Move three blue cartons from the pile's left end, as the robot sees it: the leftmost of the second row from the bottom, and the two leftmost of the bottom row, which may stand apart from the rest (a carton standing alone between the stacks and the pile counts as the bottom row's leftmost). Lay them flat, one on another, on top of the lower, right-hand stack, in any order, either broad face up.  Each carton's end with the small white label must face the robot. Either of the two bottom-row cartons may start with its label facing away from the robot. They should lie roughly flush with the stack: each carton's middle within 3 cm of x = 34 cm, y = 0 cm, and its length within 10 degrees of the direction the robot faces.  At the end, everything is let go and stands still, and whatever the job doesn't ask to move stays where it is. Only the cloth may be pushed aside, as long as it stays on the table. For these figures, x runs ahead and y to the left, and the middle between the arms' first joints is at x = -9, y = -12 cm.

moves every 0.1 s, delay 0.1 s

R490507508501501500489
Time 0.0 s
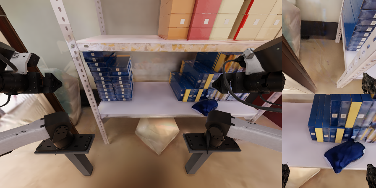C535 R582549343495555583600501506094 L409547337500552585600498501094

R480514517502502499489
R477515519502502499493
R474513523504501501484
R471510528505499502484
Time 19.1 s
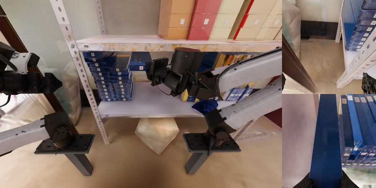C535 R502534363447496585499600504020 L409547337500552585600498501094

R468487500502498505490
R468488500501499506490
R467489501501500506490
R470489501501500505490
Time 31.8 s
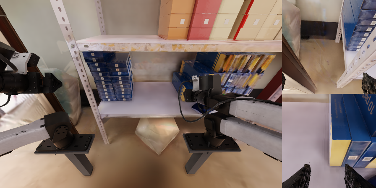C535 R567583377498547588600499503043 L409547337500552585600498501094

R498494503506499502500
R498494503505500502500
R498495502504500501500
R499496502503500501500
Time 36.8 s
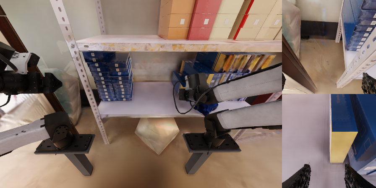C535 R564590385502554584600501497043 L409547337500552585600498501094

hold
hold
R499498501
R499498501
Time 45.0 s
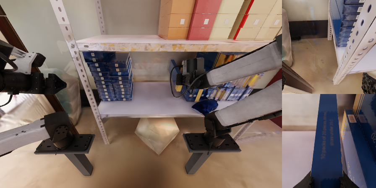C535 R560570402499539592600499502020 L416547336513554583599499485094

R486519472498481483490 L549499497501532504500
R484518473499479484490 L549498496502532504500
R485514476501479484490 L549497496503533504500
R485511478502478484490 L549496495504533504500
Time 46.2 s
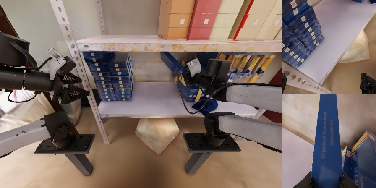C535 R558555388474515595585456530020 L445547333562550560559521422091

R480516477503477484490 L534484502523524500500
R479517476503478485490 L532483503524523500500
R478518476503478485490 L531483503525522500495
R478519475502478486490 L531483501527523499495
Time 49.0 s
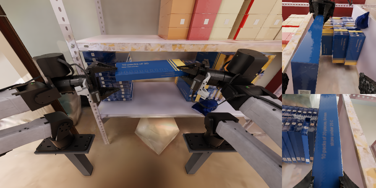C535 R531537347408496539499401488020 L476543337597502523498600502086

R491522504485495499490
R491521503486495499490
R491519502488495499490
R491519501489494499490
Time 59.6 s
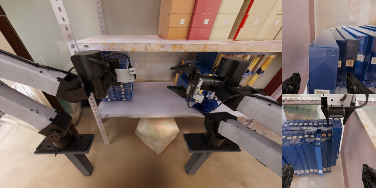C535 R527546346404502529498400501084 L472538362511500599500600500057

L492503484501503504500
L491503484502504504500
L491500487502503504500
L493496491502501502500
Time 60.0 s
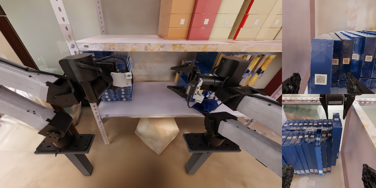C535 R527546346404502529498400501084 L472539357518499598498600501057

L493494492503502501500
L492495492505505501500
L492494492506507501500
L495492492505506500460
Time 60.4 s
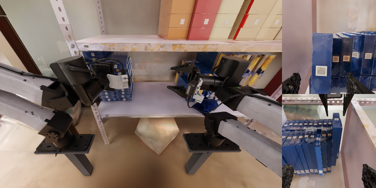C535 R527546346404502529498400501084 L469539355522497597498600504057

L500492491504504500460
L502495493503502501477
L501497495
L499497497
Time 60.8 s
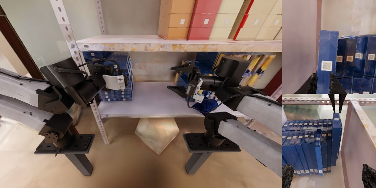C535 R527546346404502529498400501084 L469538353526493596501600507017

L500498498
L500499498
L500500498500500503500
hold
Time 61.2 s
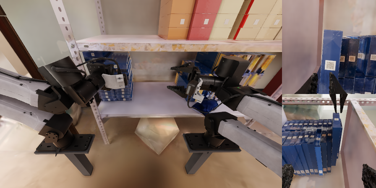C535 R527546346404502529498400501084 L469537353527492596502600508017

hold
L499502500500499503500
L499502501500498503500
hold
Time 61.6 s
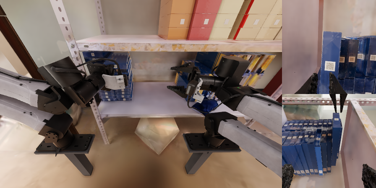C535 R527546346404502529498400501084 L469537353527492596500600508017

hold
hold
hold
hold
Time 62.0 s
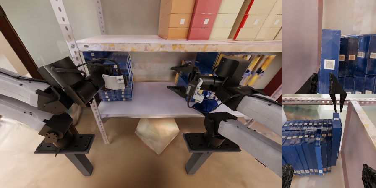C535 R527546346404502529498400501084 L468537353526493596499600508017

hold
L509501503
L517502505
L518501513
L514492519500501494500
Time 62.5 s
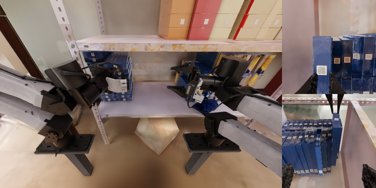C535 R527546346404502529498400501084 L472541353526495596491599507017

L506483526500502489500
L505482528501504488500
L505488531501506492500
L504491532500506493500
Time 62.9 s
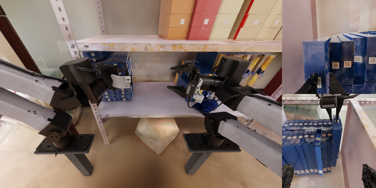C535 R527546346404502529498400501084 L471541362522495597492599507017

L507490522500507494500
L508490519500507494500
L508490518501507494500
L505490521501505494500
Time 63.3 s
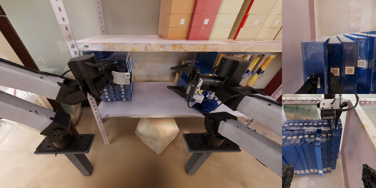C535 R527546346404502529498400501084 L470541370523495597493600506017

L505489515501505494500
L505487512501505493500
L504486511501504493500
L503486512501503493500
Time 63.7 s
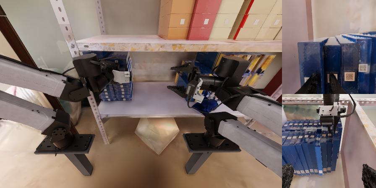C535 R527546346404502529498400501084 L470542375525496597493600506017

L503486512502503493500
L503486511502503494500
L502486511502503494500
L501485511502502493500
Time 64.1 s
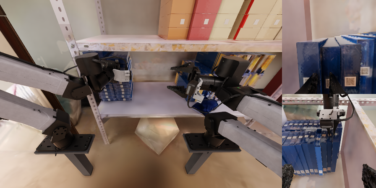C535 R527546346404502529498400501084 L470542378526497597492600505017

L502485508502502493500
L502485506502502493500
L502485504502502493500
L502485503502502493500
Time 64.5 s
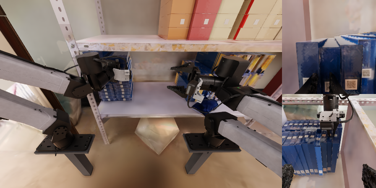C535 R527546346404502529498400501084 L470543379526497597492600505017

L502485503502501493500
L502485503503501493500
L502485503503501493500
L501487502503501494500
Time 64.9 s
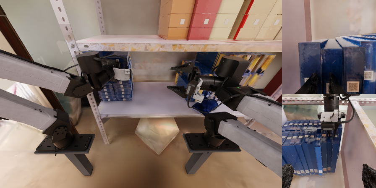C535 R527546346404502529498400501084 L470542380527497596494600505017

L500488501503501495500
L499489500503500496500
L499492500502500497500
L498495500
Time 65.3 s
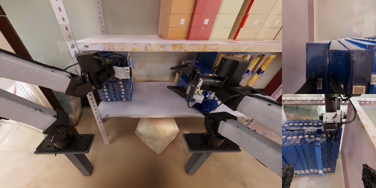C535 R527546346404502529498400501084 L471540380528495596497600506017

L499498500
L499498500
L499499500
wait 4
R503499504497503502500 L499504485
R506499508494507504500 L500509471499500499500
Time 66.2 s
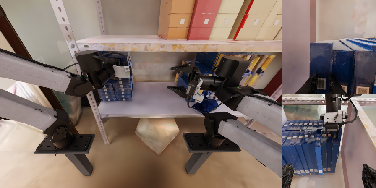C535 R527546346404502529498400501084 L471539380528494596499600507017

R507499510492509505500 L499513463
R512498515489513508493 L497523461491501497515
R515498520486516510493 L494534467483500496515
R519498524483519512491 L493537472477502494516
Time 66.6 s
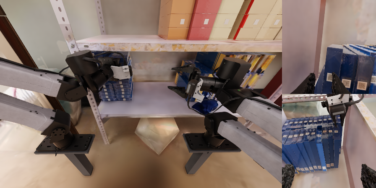C535 R528546348406501535503400509079 L473535369532490594509599507027

R520497525483519513495 L492541477474503495508
R521496525483520514493 L489540480473503496511
R522497525483520515500 L488536479472504495507
R523497525484520516493 L485535478472506496511
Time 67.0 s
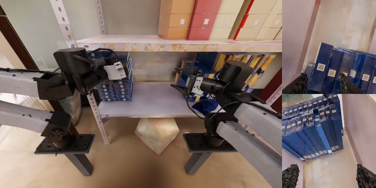C535 R533547354414499551516404525070 L471537362537502593526596487043

R525499525483520516500 L483535477471507496508
R527499524484520516494 L482535474471509497511
R528498523485520517500 L482535470471511498507
R528501522484520517493 L480536467470512498511
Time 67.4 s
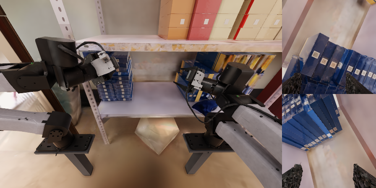C535 R540548361424498565534413536062 L465536356544515589540585466056

R528503521484520518495 L477536466470512499508
R529504520484520518493 L474535465469511499512
R531506520484520518500 L471536464469510499508
R532508519484520519493 L466536465469506497513
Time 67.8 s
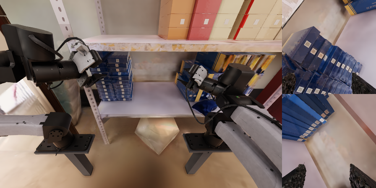C535 R546549366437498577552425541053 L458536347556526578547568444071

R531509519484520519495 L463535465469503497509
R531510518484520519494 L462535469470498496513
R531510517485520519500 L461534473471495496509
R533511516485521519500 L462534480474489496508
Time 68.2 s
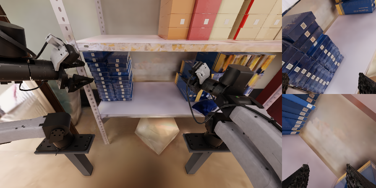C535 R554551371451502587570442541046 L447536339561535571555546430087

R533510515485521519500 L461532486476485497500
R533510513486521519500 L459530494479479498500
R533508511486521519500 L463527495481479497500
R533504509488521519500 L464525498484478498500
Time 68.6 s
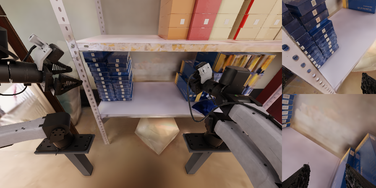C535 R562557375466511593585462535045 L437538336556541572569525432092

R533502508489521518500 L462524501486474498500
R533498506490521518500 L461523503488473499500
R532495506491520517500 L460522504490472499500
R531496509492520517500 L460521503491472499500
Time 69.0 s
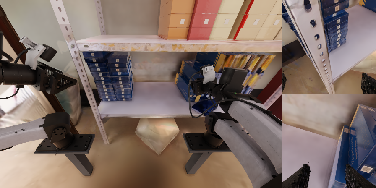C535 R571563377481522596596483523045 L429540337543545578585510448092

R529499512492520516500 L459520503492471500500
R522495511496515512500 L467518501494478502500
R516485508502511506500 L468518499494479503500
R510475507507507502500 L469518498495480503500
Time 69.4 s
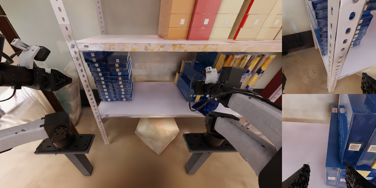C535 R577570379491535593600501509045 L422541338527547584595501469092

R508472506508505499500 L469518498495481503500
R507472506508504499500 L471517496495483504500
R506472506509503498500 L473517495495486504500
R505477506508502498500 L475516495495487505500
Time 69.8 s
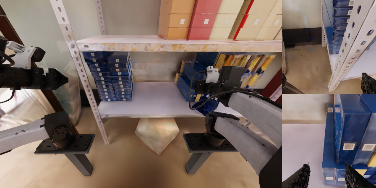C535 R579568380494534594600502505045 L417542338516548586599495484092

R503485504505501498500 L476516495496488506500
R502491502503500499500 L477516494496488506500
R501495501 L477516494496489506500
L480516494495491507500
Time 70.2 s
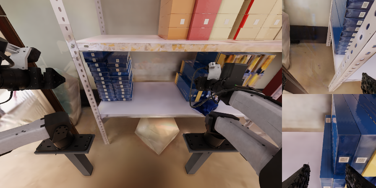C535 R580563381496529596600501504045 L414543338509549587600492495092

R499502500 L483515495495494508500
R498502500 L485514496496496508500
R499502500 L487513496496497509500
R499502500 L487513496496497509500
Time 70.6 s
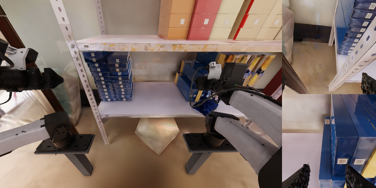C535 R580563381497528596600500503045 L412543338506549587600490499092

R499502500 L488513496496498509500
L489512497496498508500
L492511497497499507500
L495509498498500505500
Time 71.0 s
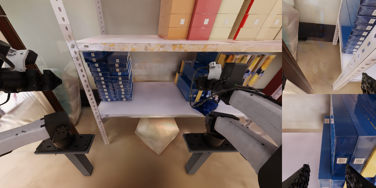C535 R580563381497529596600501503045 L410545337501551586600495502092

L498507499498500503500
L500505500
L502503501
L502501501
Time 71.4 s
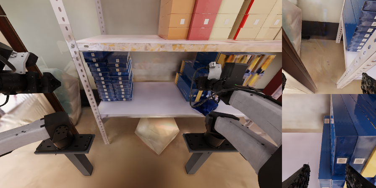C535 R580563381497529596600501503045 L408546336499552585600498502092

L502500501
L502500501
L502500501
L502500501
L502499501
L502499501
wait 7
R501509505
R502516511
R502522515
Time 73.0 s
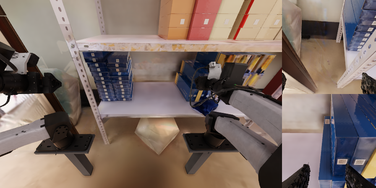C535 R580563382496529596600501503045 L409547337499552585600498502092

R502522516
R501508517503501499500
R502496517505502499500
R503491512506502499500
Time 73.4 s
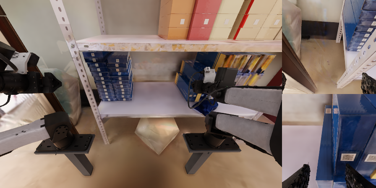C535 R579572387494533594600502506045 L409546337499552585600498502092

R504491507505503499500
R500492506504503500500
R496494506503503500500
R492494508503504500500
